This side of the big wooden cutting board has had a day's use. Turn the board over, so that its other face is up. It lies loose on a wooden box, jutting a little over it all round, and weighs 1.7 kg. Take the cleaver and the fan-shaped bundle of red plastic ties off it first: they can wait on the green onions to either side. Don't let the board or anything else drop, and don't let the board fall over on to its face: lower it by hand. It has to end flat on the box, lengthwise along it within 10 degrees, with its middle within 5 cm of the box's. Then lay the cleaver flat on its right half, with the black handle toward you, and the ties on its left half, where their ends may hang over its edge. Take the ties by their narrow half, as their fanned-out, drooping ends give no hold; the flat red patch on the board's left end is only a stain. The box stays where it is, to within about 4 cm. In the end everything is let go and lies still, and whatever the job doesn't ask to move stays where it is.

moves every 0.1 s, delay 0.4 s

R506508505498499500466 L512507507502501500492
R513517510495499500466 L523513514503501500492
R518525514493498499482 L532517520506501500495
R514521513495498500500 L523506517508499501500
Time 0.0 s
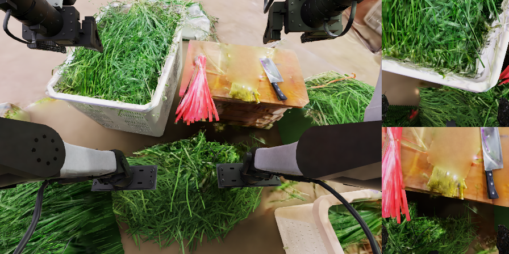C564 R562564340497588548600501504094 L435569337499591542600500503094

R513519514496496500500 L521502519511497501500
R514517515497496499500 L523502521512497501500
R517522517496496500500 L530508523511498500500
R513519514497496500500 L521503520510498500500
R513520514496496500500 L520502522511497500500
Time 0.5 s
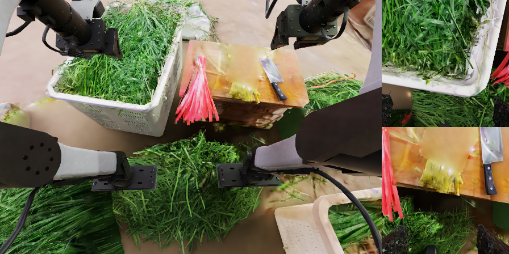C564 R567571343498591541600501503061 L444577341502591540600499498087

R514520515496495500500 L523504524511497500500
R517524517495496500500 L531510526511498500500
R514519514496496500500 L523506522510497500500
R514517513497496500500 L522507525510497500500
R516517513496496500500 L524509527509497500500
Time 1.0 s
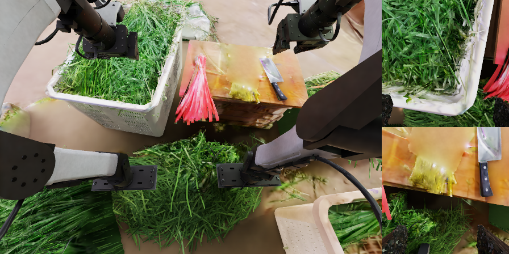C564 R572578347498594534600500505061 L455582347502589546600499497087

R520522516495497500500 L531513529509498500500
R516516514497497500500 L523510524508498500500
R517513515498497498500 L523509524509497500500
R518510516498496498500 L525508526510497499500
R522515518496496498500 L533512529510499499500
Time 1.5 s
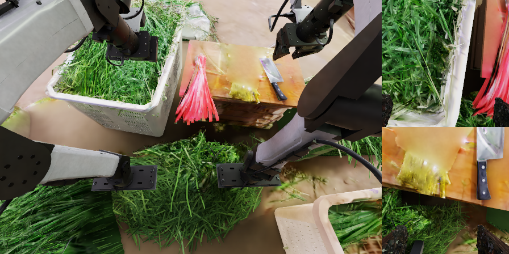C564 R578588352497597526600501508061 L466588353503585553600500494087

R519513515497497498500 L525510524508498499500
R519515513496497498500 L525509524509498499500
R520514513496497497500 L527508525510498499500
R525517515495497497500 L533512528511499499500
R521515510495498497500 L526510523509498500500
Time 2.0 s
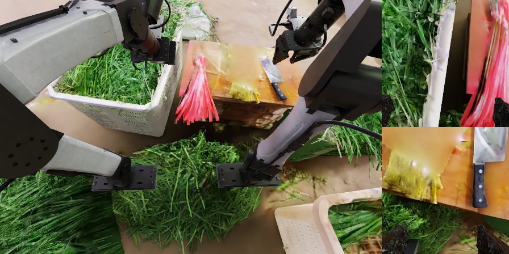C564 R583596358495598518599503510061 L478595360504582557600500492087

R519517509496498497500 L525510523509498499500
R518517509496498497500 L527508525509498499500
R521521513496498497500 L533512528510499499500
R519517511497498498500 L526509523508498499500
R517520509497498498500 L527505525509498498500
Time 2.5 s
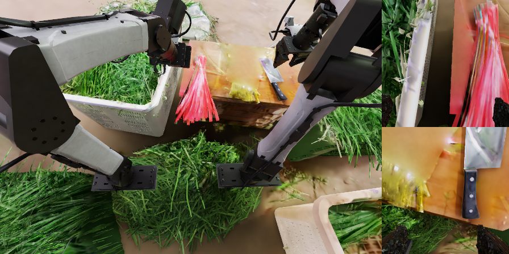C564 R589604362495599512599504512061 L489602366505579562600501490087

R516521508499498498500 L528502528510497497500
R516524509 L533505531510498497500
R515522508 L529501527509498497500
R511516503 L525498524509498497500
R506512498497499499500 L522494523509497497500
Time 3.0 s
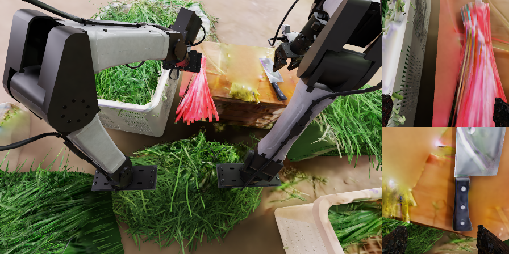C564 R593613366496600508599503513061 L498611372505577564599503489087

R504509495496499500500 L521494523508497497500
R503508494496499500500 L519496520507498497500
R503508494496499500500 L516496518506498497500
R503508494496499500500 L514494516506498498500
R503507494496500500500 L514493516506498498500
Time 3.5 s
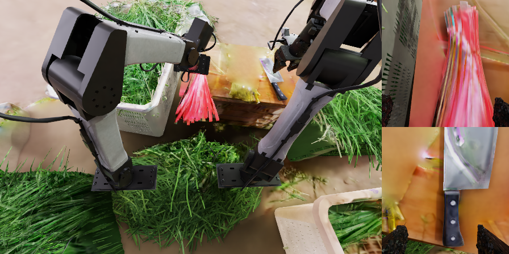C564 R596617370497599510599501514061 L505618377505575565599503489087

R502505495497500500500 L514492515506498498500
R501502497 L514493514506498498500
R500500498 L513494514506498498500
R499500498 L511493513506498498500
R499500498 L509491512505498498500
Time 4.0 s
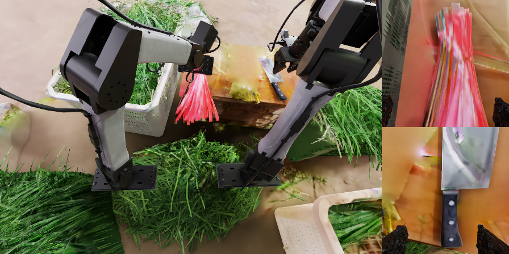C564 R597619369498600508599501514061 L510621380505575566599503489087

R499500498 L508489511505498498500
R499500498 L508488511505498498500
R499500498 L507489510505498498500
R499500498 L507490509505498498500
R499500498 L506492507504498499500
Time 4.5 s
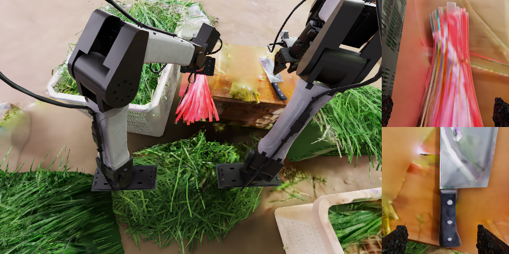C564 R597619369498600508599501514061 L511623381505574567599503489087

R499500498 L504495505503499499500
L501497503
hold
hold
hold
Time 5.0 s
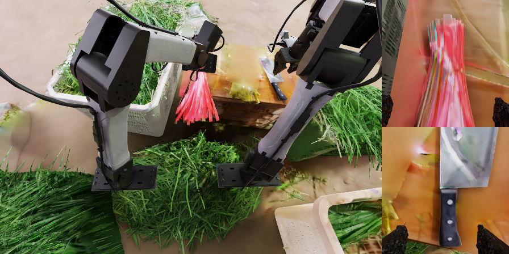C564 R597619369498600508599501514061 L513621383505572569600502490087

hold
R502512499 L501513507500501500489
R504524499500501500500 L503525514500501500489
R505522501 L503525513499501500494
R508520508504501499500 L504525514
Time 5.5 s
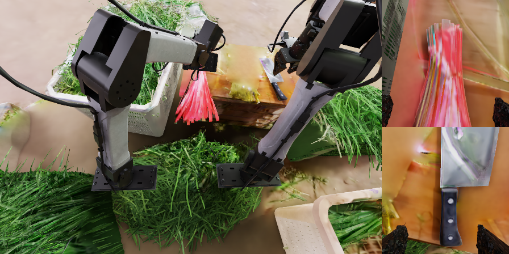C564 R597619369498600507599501514061 L514620384506571570600501491087

R509519513505501498500 L504517516
R508519512505500498500 L504510518502502498500
R506520512504500498500 L502513515
R505517512505500498500 L501514512
R505515513505500498500 L502512511500503500500
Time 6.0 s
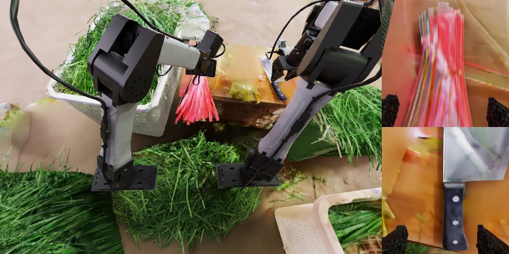C564 R597625365496600503599504513061 L515629386504572569600503491076

R505512512505500498500 L502509509500503500500
R505511512505500498500 L501507507500503499500
R504510511504500498500 L500506507500503499500
R504511511504500499500 L500508506500503499500
R504512511504500499500 L500510506499503500500
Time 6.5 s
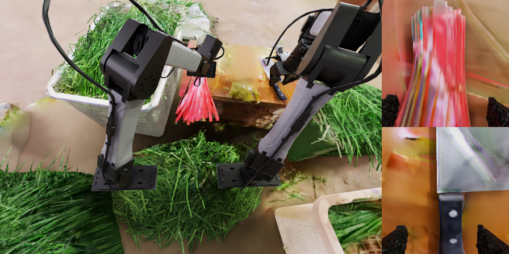C564 R598632365496600503599503512061 L516635390505571570600502492076

R503512510504500499500 L500511505499503500500
R503509510504500499500 L500508504498503500500
R503505510504500499500 L498508502498503501500
R503503510504500499500 L498508501497503501500
R503502509504500499500 L497508500497503501500
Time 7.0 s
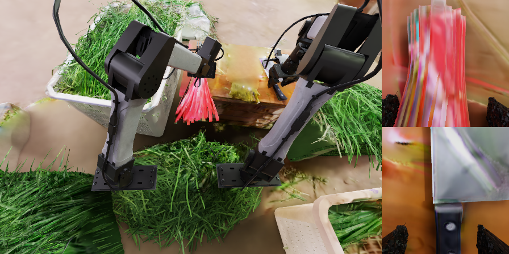C564 R598636366496600504599503512061 L516637392505570571600501492076

R503502509503500499500 L497508500497503501500
R503502509503500499500 L497508500497503501500
R502502508503500499500 L497508500497503501500
R502501507 L498508499498502501500
R501499505 L498508498
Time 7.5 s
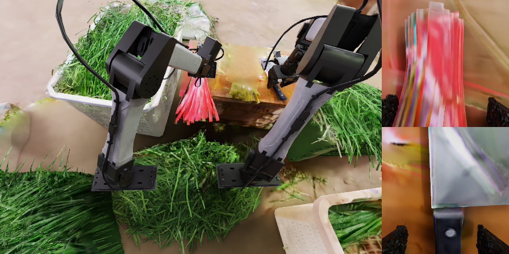C564 R599637366497600504599503512061 L517637393506569572600501492076

R500499503 L498507498
L497508497
L497507497
L497507497
R499500500500500500460 L497507497498500501460
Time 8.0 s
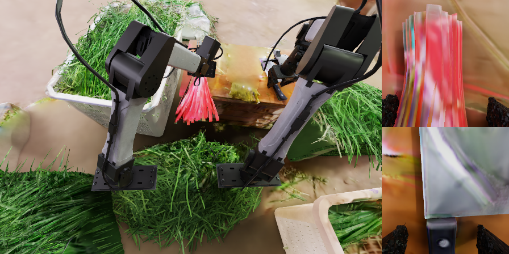C564 R600638368498600507599501512061 L517637394508570571599501489076

R499500500500500500460 L497507497498500501460
R499500500500500500460 L498507496497500501460
R499500500500500500474 L500507494497501501463
R499500500500500500475 L502507493497501501473
R499500500500500500475 L503507493497501501476
R500486499500502500490 L502494492497501501476
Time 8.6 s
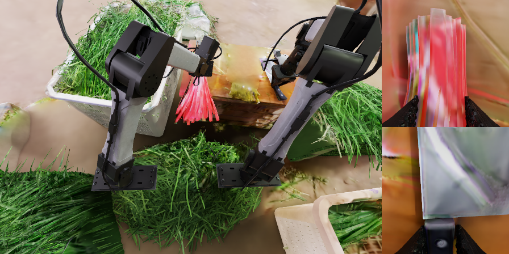C564 R600638368498600507599501512027 L516637395507569572599501490032

R501471499500504500490 L501481492497501500476
R506462496500508499490 L499465493
R510454494501511498490 L497451492
R518458491502515497490 L494437492
R525461486502519496490 L492424496
R522464489503515496490 L495426503506499497490
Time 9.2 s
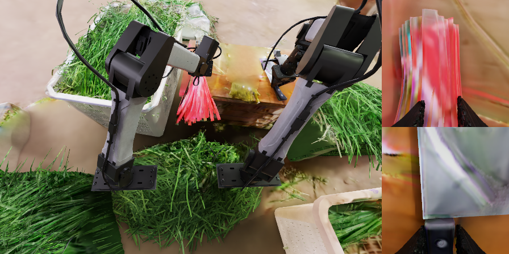C564 R599637368498600506599502511026 L515637395506569572600501490025

R521462492504514494490 L496421510509498496490
R514462498506509494490 L498430512511498496490
R518461496506511494490 L495422512511498495490
R517462497506509494490 L496427511512498495490
R516464497506508494490 L497428513513498495490
